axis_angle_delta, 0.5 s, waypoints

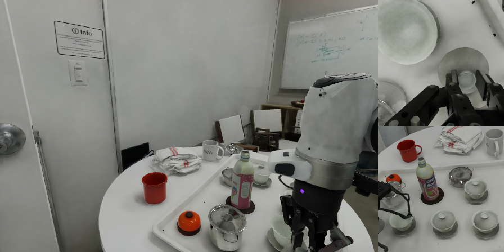R 429 229 96, 0 0 -100, -85 52 0, 25. Camera 425 611 435, 61 -75 -26, -77 -64 2

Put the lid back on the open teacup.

position: 3.4 -7.2 4.9; rotation: 0.05 -0.01 -1.00 10.8; gripper: 0.0
